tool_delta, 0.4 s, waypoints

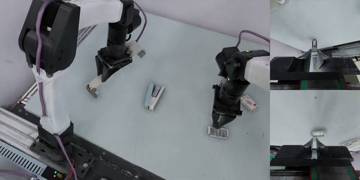R 262 652 332, 0 100 0, 96 0 -27, 11. L -105 613 488, -16 98 -12, 58 -1 -82, 22. Camera 704, 0 82 57, 100 0 0

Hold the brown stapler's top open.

R500502504499499500497 L504498486502506500489
